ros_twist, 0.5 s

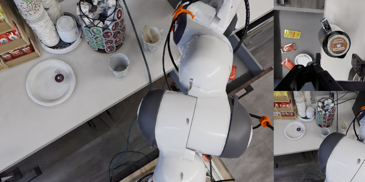R 449 -441 155, 6 2 -100, 99 9 6, 59. Camera 163 25 1086, 23 -13 -96, -49 -87 0

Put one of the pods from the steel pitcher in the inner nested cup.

twist: {linear: {x: 0.016, y: 0.020, z: -0.013}, angular: {x: 0.00, y: 0.03, z: 0.01}}
gripper: {position: 0.059}
